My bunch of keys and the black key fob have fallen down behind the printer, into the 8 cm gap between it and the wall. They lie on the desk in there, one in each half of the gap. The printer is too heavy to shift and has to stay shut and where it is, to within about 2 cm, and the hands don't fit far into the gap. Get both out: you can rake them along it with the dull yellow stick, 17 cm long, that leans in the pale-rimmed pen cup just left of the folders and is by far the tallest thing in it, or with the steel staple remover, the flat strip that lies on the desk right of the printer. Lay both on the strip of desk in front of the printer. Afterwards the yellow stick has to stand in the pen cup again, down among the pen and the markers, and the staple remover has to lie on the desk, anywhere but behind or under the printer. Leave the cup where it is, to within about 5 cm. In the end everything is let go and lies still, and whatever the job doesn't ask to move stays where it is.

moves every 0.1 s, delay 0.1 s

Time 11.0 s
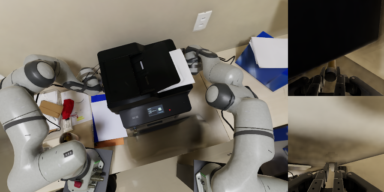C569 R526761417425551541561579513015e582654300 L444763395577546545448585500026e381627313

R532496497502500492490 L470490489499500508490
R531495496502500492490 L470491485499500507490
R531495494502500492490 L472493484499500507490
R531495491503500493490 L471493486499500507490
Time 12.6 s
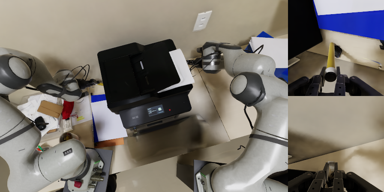C569 R562754410442567547581556519015e596630297 L400752371549577542417556495026e381598299

L501500502
hold
hold
hold
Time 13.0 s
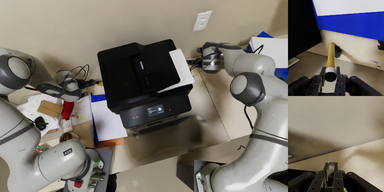C569 R562754410442567547581556520015e596630297 L400752371549576542417556495026e381598299

hold
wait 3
R501493499499502501490 L499491496501502501490
R502486498498504503490 L498482492501504501490
R510483492493511508490 L493474479502510503490
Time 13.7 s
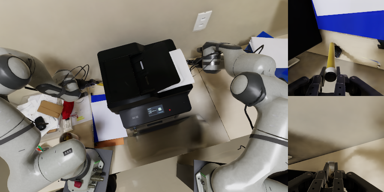C569 R562753410442567547580557517015e596629297 L400751371549576541417555497026e381596297

R516487487489516512490 L488474469503514504490
R521496482487518515490 L483478463503515504490
R520500481487519516490 L483481464503516504490
R521504479487520516490 L483482462503518505490
